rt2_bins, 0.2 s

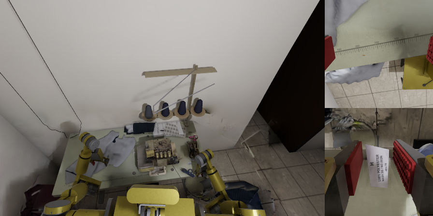R 407 -317 17, 0 0 -100, -18 98 0, 32. L 402 435 165, -2 1 -100, -3 -100 -1, 83. Camera -104 -35 1294, 70 2 -72, 3 -100 0

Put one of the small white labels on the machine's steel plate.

0 128 128 127 128 128 128 154 128 128 128 128 128 128 0
